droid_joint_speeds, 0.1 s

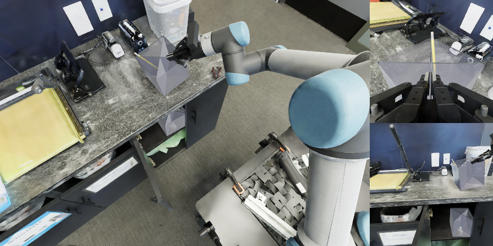R joints -195 -50 88 -168 -43 -54, 821 101 560, 62 58 -53, 76 -63 19, 3. Camera 298 384 1147, 37 -25 -89, -56 -83 0

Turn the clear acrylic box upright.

[0.10, -0.17, 0.01, 0.18, -0.28, -0.64, 1.00]
